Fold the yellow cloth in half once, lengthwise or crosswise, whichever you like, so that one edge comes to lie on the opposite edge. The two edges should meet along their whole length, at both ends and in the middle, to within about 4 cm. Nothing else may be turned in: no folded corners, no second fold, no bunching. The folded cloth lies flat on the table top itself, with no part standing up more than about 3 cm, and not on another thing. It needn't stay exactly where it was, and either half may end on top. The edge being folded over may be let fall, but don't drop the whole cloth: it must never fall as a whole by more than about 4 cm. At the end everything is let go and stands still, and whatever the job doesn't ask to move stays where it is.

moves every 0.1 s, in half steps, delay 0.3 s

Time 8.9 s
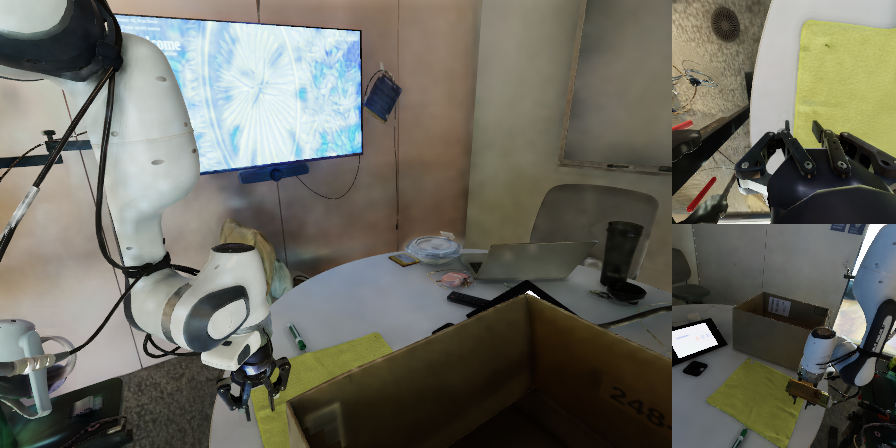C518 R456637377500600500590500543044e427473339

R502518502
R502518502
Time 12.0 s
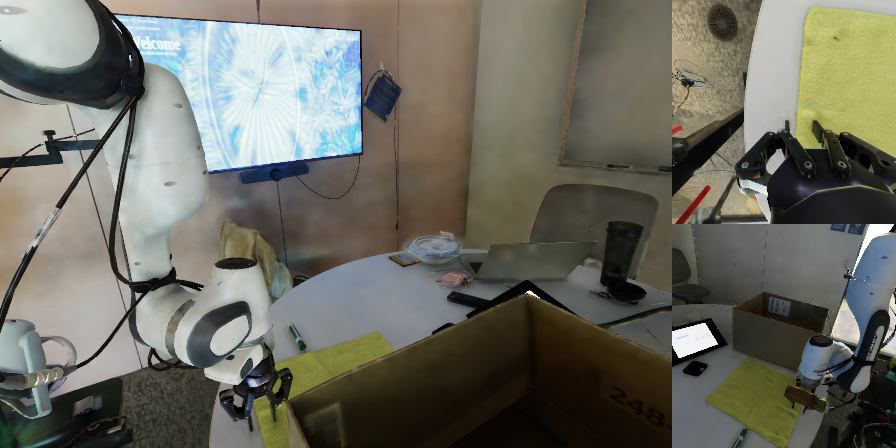C518 R456643377500600500591500542044e428478342

R500500500500500500460
R500500500500500500460
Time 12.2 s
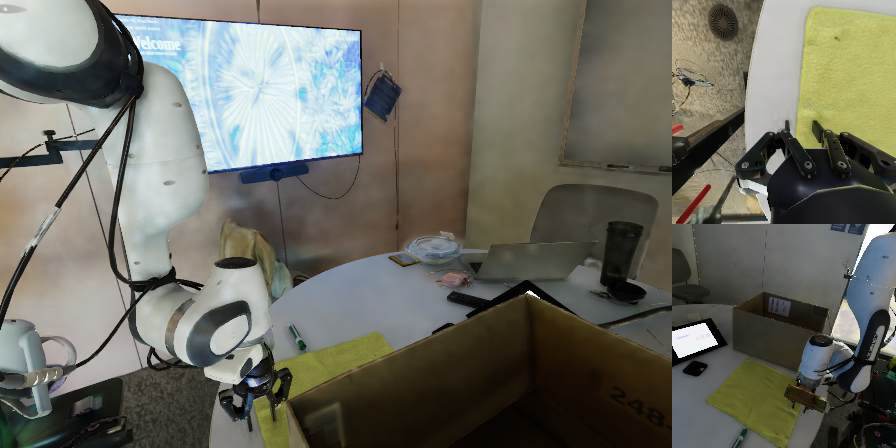C518 R456643377500600500590500543044e428478342

R502500500500500500468
R502500500500500500476
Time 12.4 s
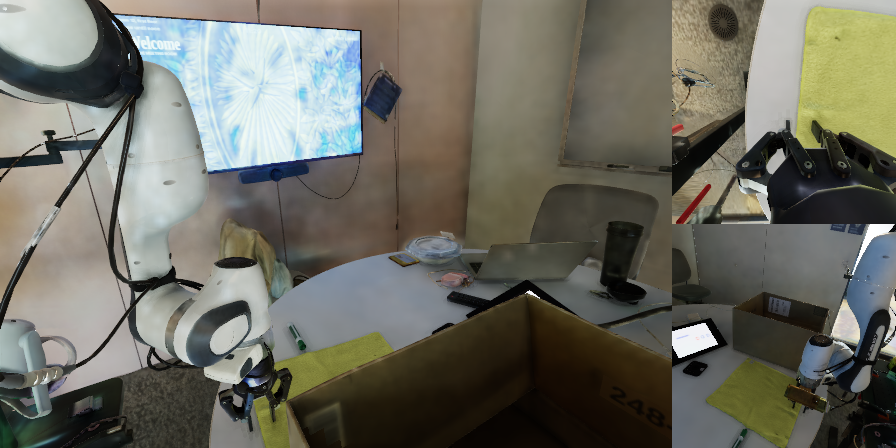C518 R456643377500600500590500543037e428478342

R502500500500500500486
R502502500500500500492
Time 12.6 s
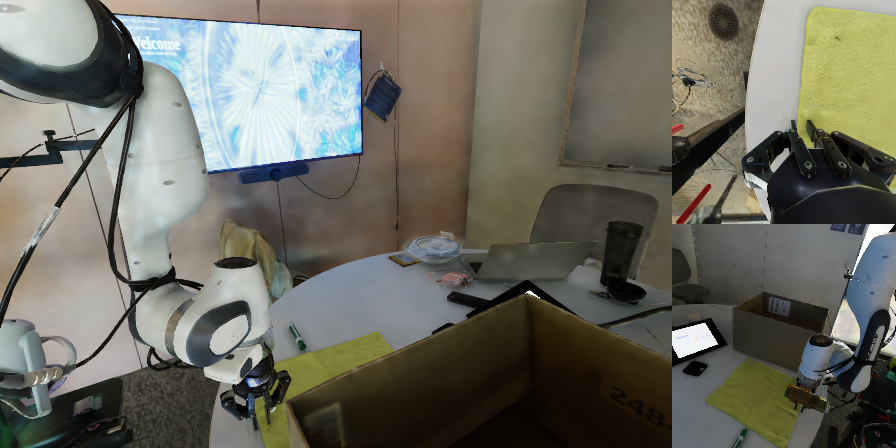C518 R456643377500600500590500543019e428478342

R502502500500500500492
R502502500500500500492
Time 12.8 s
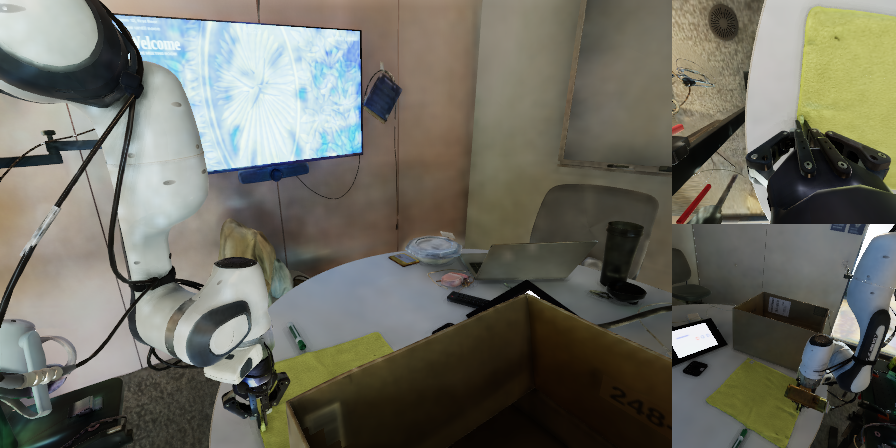C518 R456643377500600500590500543008e428478342

hold
hold
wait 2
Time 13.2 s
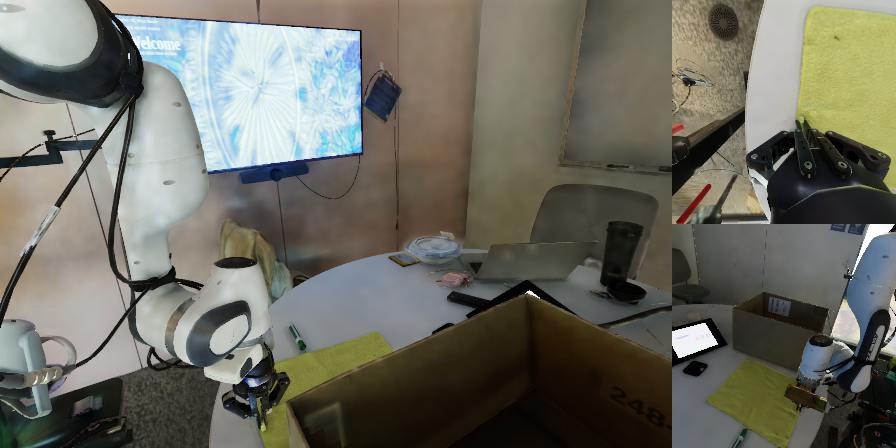C518 R456643377500600500590500543008e428478342

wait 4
R504468503502500500492
R506436503504500501492
R517398507506500501492
R523368506508502502492
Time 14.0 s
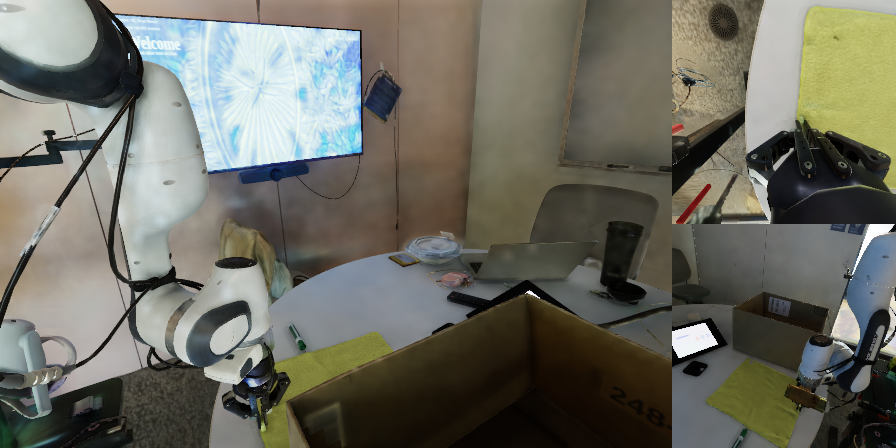C518 R456643377500600500590500543008e428478342

R537352509507504503492
R545344511507504503492
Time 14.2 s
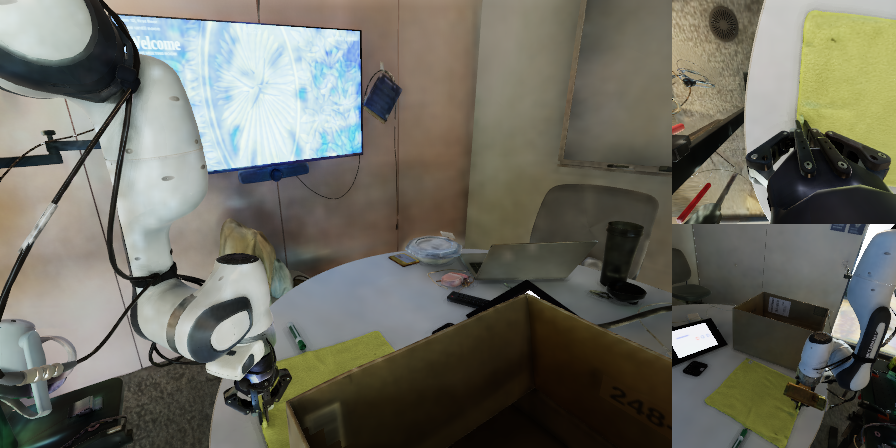C518 R458639379499600501590500543008e428474339

R556350515506504503492
R566360519506504501492
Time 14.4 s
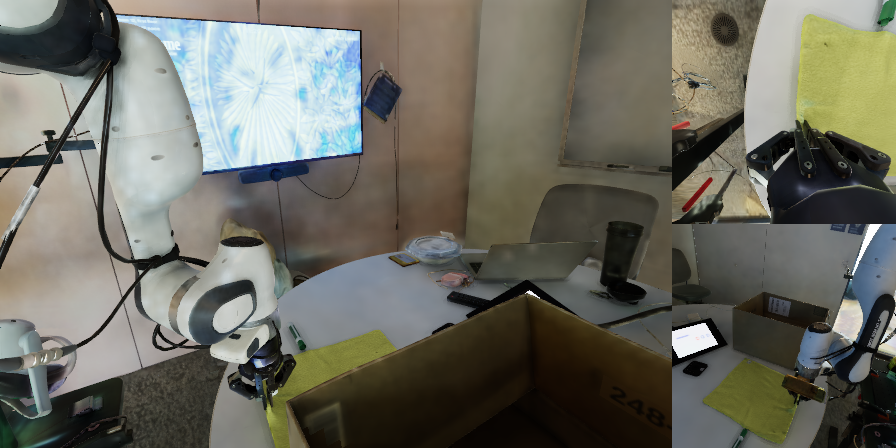C518 R460632380499600503591500542008e427470334

R580376530504506501492
R593390538504508501492
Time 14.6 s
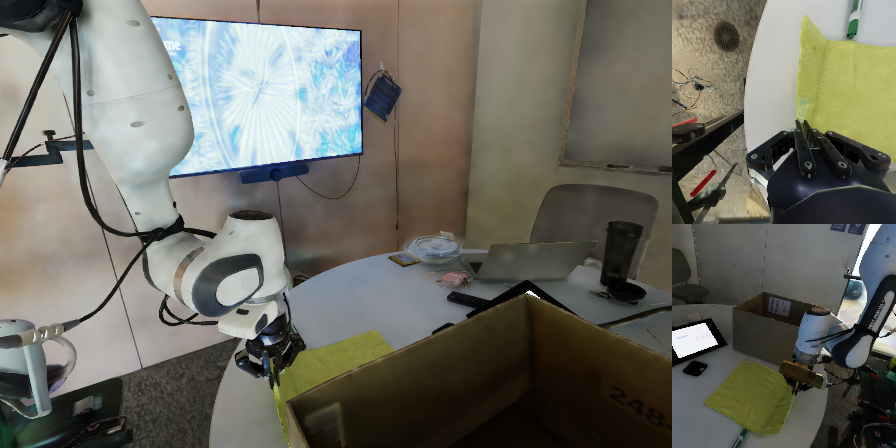C518 R465620382498600505591500541008e425463328

R582422538502506500492
R567450535
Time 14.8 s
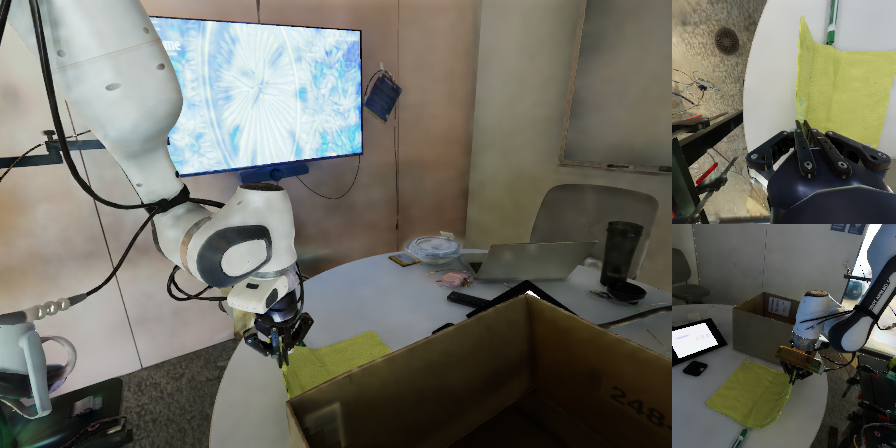C518 R470609383498600507592499540008e422458322

R548476527502504500492
R536490523
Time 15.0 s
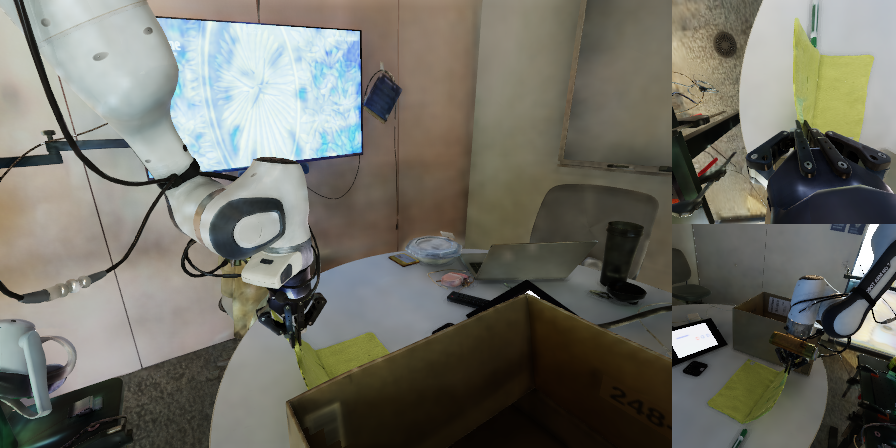C518 R477600385498600507592499538008e420456320

R531498520
R529502518
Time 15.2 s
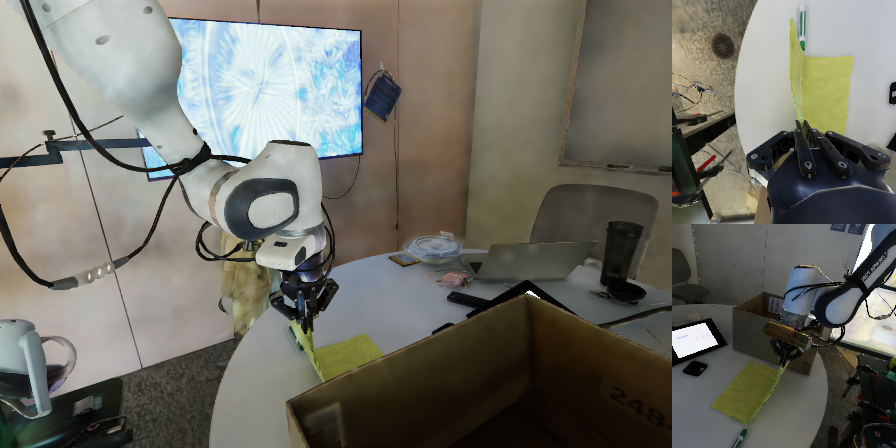C518 R483595388499600508593498537008e419455320

R528504515502504500492
R528506515
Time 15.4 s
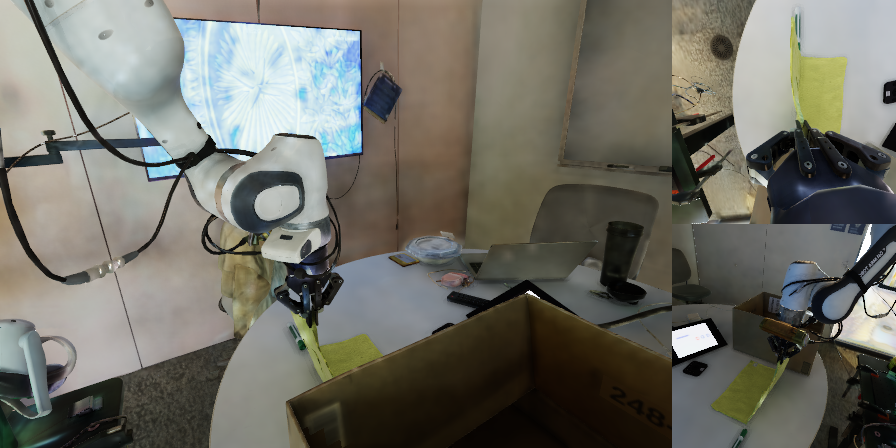C518 R484594388499600508593498537008e419455320

R526506515
R526506515
